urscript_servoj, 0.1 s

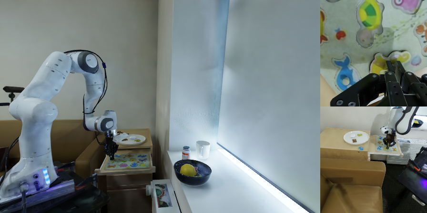R joints 8 30 0 -142 -9 172 -88, 443 78 -8, 0 -1 -100, -97 -23 0, 11. Camera -204 -851 506, 79 60 -13, 61 -79 0
servoj([0.1435, 0.5276, -0.0024, -2.4776, -0.1631, 3.0029, -1.5287])
rq_move(224)

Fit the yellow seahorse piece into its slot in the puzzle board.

servoj([0.1430, 0.5330, -0.0025, -2.4735, -0.1638, 3.0053, -1.5285])
rq_move(255)
